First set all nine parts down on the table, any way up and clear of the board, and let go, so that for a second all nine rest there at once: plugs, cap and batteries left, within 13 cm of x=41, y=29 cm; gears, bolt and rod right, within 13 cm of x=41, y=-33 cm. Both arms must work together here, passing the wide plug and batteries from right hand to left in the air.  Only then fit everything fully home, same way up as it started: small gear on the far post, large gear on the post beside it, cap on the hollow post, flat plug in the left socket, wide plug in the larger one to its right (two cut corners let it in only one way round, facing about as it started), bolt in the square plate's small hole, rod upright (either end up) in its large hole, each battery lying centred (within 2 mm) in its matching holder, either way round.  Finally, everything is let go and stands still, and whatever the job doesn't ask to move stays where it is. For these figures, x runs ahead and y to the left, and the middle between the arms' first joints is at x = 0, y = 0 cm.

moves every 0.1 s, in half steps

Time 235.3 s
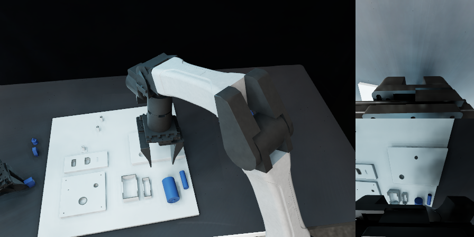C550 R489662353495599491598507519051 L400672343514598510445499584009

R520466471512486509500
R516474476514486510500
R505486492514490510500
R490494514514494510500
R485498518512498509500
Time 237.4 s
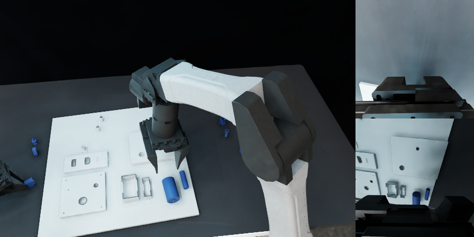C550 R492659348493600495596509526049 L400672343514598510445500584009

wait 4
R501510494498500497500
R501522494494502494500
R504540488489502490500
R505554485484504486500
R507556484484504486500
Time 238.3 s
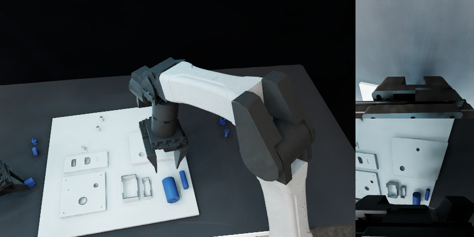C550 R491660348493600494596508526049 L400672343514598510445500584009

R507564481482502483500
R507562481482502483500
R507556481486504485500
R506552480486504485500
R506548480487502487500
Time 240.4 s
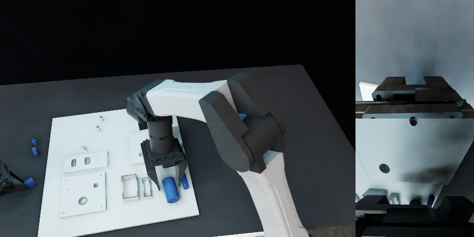C550 R493674344505598481597499524049 L400672343514598509445500584009

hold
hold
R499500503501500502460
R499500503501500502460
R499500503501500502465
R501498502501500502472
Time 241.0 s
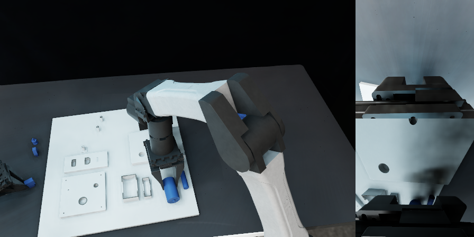C550 R493674343505598481597499524030 L400672343514598509445500584009

R501498502501500502472
R501498502501500502472
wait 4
R500482500 L500500500500500500540
R499466498500500500490 L500500500500500500540
R497432511 L500500500500500500540
R495400526504500502490 L500500500500500500523
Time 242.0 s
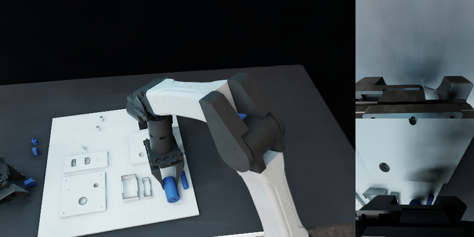C550 R493671344505598481597499524030 L400672343514598509445500584055

R489382540504508507490 L500500500500500500505
R494386539503516505490
R505416535497532502490 L500484500
R506444529491548501490 L500468500
R501470532488570503490 L509436504
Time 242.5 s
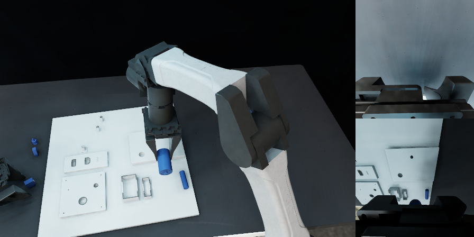C550 R490656355498599487600504509030 L401672342516598508445502584058

R490484541487586506490 L513406513
R480490555489600509490 L522380529506502506500
R470492566493610511490 L534370536508502505500
R463494573498616515490 L561390538507506503500
R458496577501618516490 L577414537503506501500
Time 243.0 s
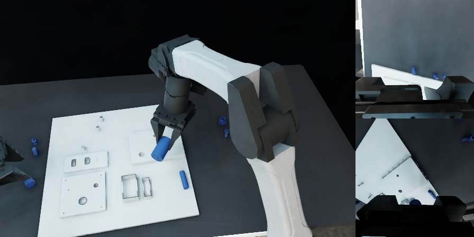C550 R491658364489599488586504450029 L406655347514599509448499586058

R461492581503620517490 L595446543503510501500
R458474592512620519490 L602464555507514503500
R457460590517614520490 L616472570512516504500
R460456588518606517490 L624474583518518506500
R469458576516584514490 L626474598523520507500
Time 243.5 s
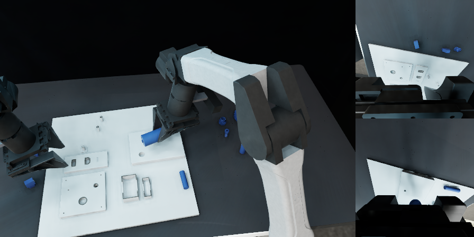C550 R486660375481598501536508407029 L431652355516598506464500593058

R478464563514566510490 L627478610525520506500
R489468542512542509490 L624488614522520505500
R492468526510526505490 L626496613521518504500
R493464516510514505490 L616496600518516503500
R492462514510508505490 L606492592518514503500
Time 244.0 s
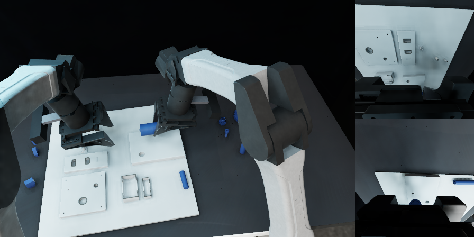C550 R485661381481598507515510402029 L455652370517598511481492598058

R492462510510504505490 L592496573515508502500
R493464507509502504490 L585502558513502502500
R494468506508500505490 L570504541510498501500
R495478503507500503490 L560502536507496500500
R495490503 L550496535509494499500
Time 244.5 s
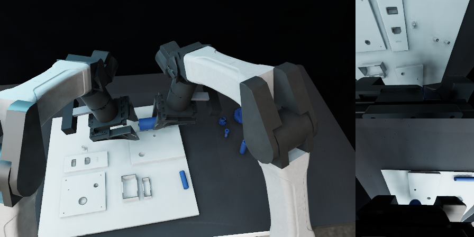C550 R485656382479597511513514402029 L472654376517598513486489598058

R497498502 L545490535509494499500
L533490531509496499500
L522490529509496499500
L515492524507496500500
L512494523507498500500
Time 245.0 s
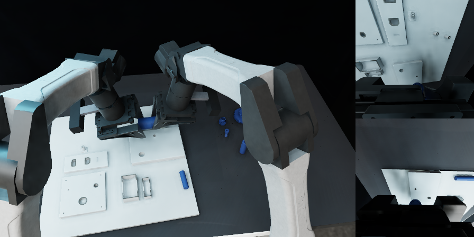C550 R484656382479597512513515402029 L475654377517598514485489598058

L512492523507498500500
L512492523507498500500
L512494519507500500500
L510496513
L506498506
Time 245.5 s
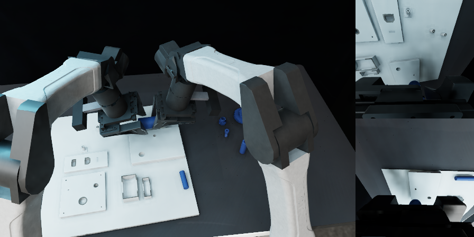C550 R484656382479597512513515402029 L476653380516597517485486598058

L500500504
hold
hold
hold
L500500500500500500460
L500500500500500500460
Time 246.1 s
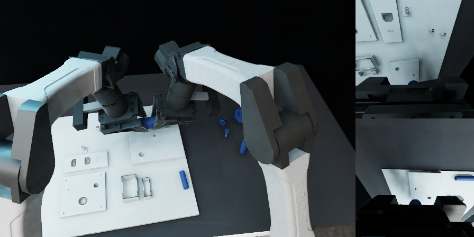C550 R484656382479597512513515402029 L476653380516597517485485598045

L500500500500500500460
L498498501500500500471
L498500501500500500472
L500498500500500500472
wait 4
R502502499497500499527
R502502499497498499527
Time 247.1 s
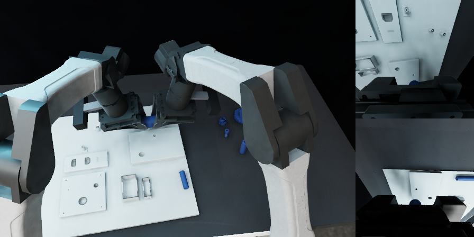C550 R484656383479597513512516402040 L476653381516597518485485598029

R502502499497500499526
R502506496496500498506 L498502497
R503508493 L498504497
R504508495 L498504497
R502508496 L498504497
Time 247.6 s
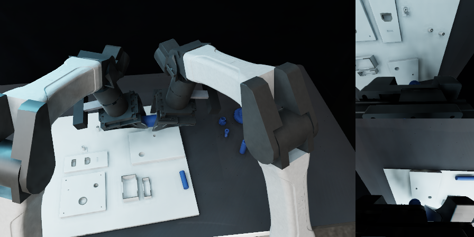C550 R484655382479597513513516402055 L477653381516597518485484598029

R501508497 L498504497
R502508499 L498504497
R500508500 L498504497
R500506500 L500504496
L500504496
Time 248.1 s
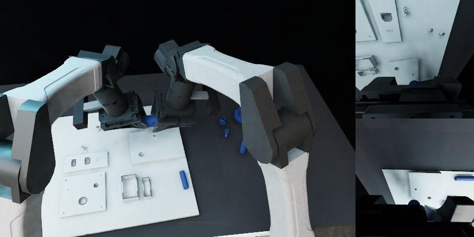C550 R484656382480597512513514402055 L477653381516597518485484598029

L500504496
R517496504501500502500 L482504494
R533492508 L464504492
R549492503501492502500 L436506483497498499490
R567490498500484500500 L406504478
R558492480501468497500 L377494468504494500490
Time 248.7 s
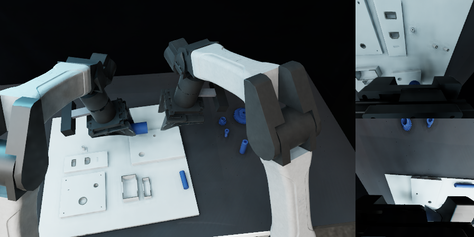C550 R490657384481597512515515402055 L468658378514598512482490598029

R541490463501452497500 L366476463510492496490
R523490441501428494500 L358466461514490496490
R515490429500410493500 L358466463517490497490
R518492426504396491500 L356476462515492498490
R520496429505388490500 L357484459512492497490
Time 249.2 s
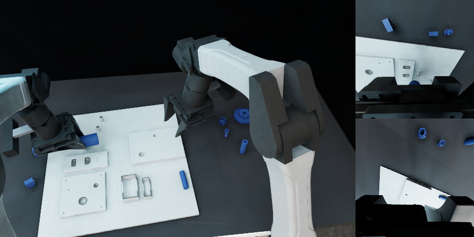C550 R497656377483599504557513419055 L432660368511599512466493594029

R519506425507384489500 L357486459511494498490
R520514422506380487500 L358486456511494498490
R522516425508380486500 L366486458512496500490
R530518430510380486500 L377490456509496499490
R532518438510390486500 L405496464506500499490
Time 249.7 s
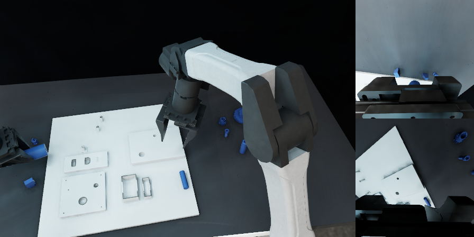C550 R496657367487599498595512470055 L402661359508599514454491588029

R536516440512400488500 L426502475503502498490
R530504458512422493500 L453520484501506494490
R524494471513438499500 L470532490499508491490
R515482491515462502500 L487532494499508491490
R509478499515478505500 L494524501502508492490
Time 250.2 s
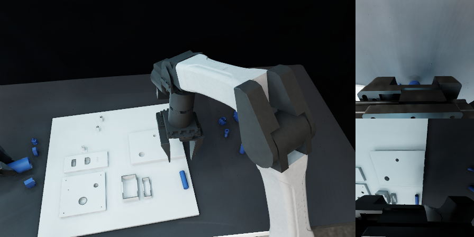C550 R500662357494600493598507517055 L391669353511599509452497588029

R502480503515488505500 L495510508504506495490
R499484503512492504500 L497504511507506496490
R499484503512494504500 L498504513507504496490
R499484503512496504500 L498504513505504497490
R498484504509496504500 L497504514505504497490
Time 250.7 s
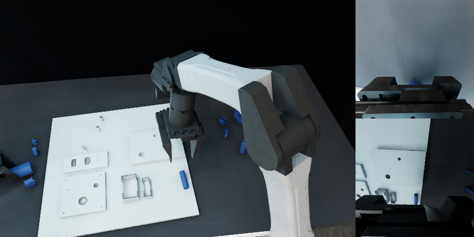C550 R501660357493600496597508521055 L391672352514599506453501588029

R496490505507498503500 L497502514505504497490
R498498504 L497500514507502496490
L498502513505502497490
L497502511505502497490
L497500511
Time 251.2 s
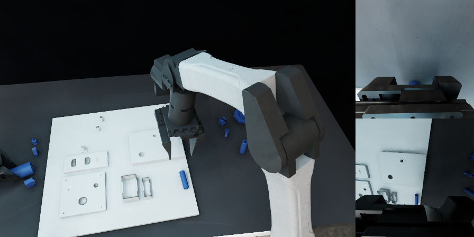C550 R500659358492600498597508522055 L391673352515599507453501588029

L497500511
L497500511
L497500511
L497500511
L498500508
L498502508
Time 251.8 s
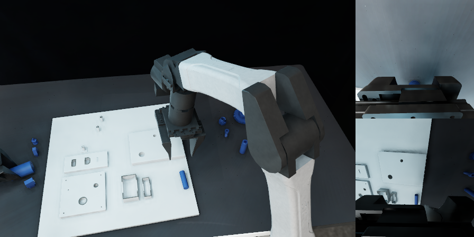C550 R500659358492600498597508522055 L391672353517598507454501589029

L499502506
L499500506
R501510497496500498478 L499500506
R501520494492500495478 L499502506
R504538488488502491490 L498502504
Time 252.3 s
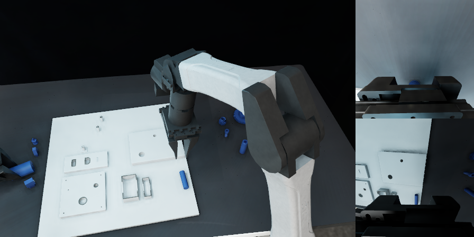C550 R500659358492600498597508522024 L391672353517598508454501589029

R506556482483502487509 L498502504
R504556483483502487500
R505562481482502485500
R504556483483502487500
R503550486485502488500
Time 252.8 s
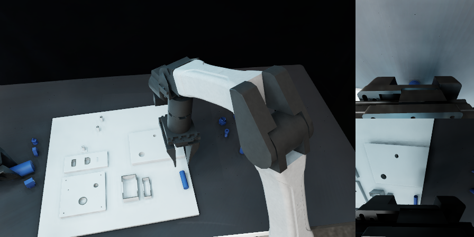C550 R501665356497600492597505523033 L391672353517598509454500589029

R503550486485504488500
R504546488485504488500
R504542488486504490500
R504536488488504491500
R504534488489504490500
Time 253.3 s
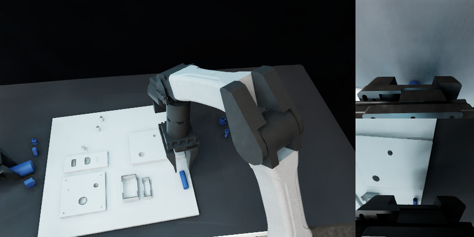C550 R502670354500599487597503523033 L391672353517598509454500589029

R504536488489504490500
R505540485486504490500
R506538487488504491500
R504530488490504492500
R504524491491504494500
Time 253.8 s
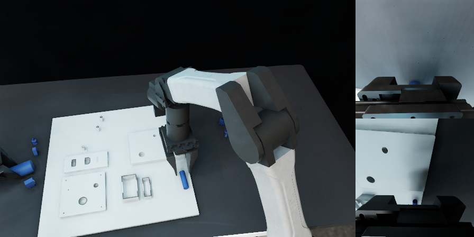C550 R502672353502599485597502523033 L391672354517598509454500589029

R502522492491502494500
R500522493491502494500
R501524494494502494500
R500518496495502496500
R497508499
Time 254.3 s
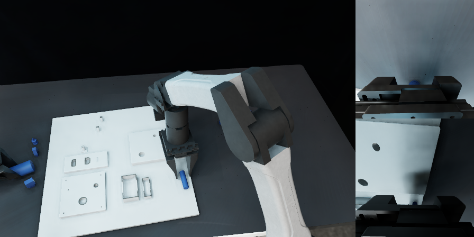C550 R502675352504598482598500522033 L391673354517598509454500589029

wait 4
R498498504
R499498503
R498498504
R498498504
R499498503
hold
